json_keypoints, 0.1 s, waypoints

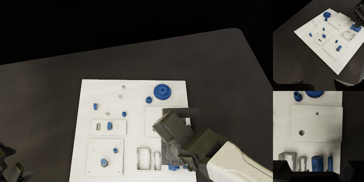R 239 -139 57, 34 -9 -94, -22 -98 1, 42. L 298 252 170, 38 -62 -69, -86 -52 0, 74. Camera 141 20 744, 44 -14 -89, -25 -97 3
{"right": {"points": [198.5, -128.7, 169.9, 245.9, -108.7, 57.1, 232.2, -169.4, 57.8]}, "left": {"points": [253.2, 327.1, 251.9, 258.0, 227.9, 169.8, 338.4, 276.6, 169.5]}}

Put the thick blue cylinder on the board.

{"right": {"points": [198.4, -131.8, 152.9, 242.7, -108.1, 39.6, 233.3, -169.6, 40.1]}, "left": {"points": [253.2, 326.4, 252.9, 258.3, 227.3, 170.7, 338.4, 276.5, 170.1]}}
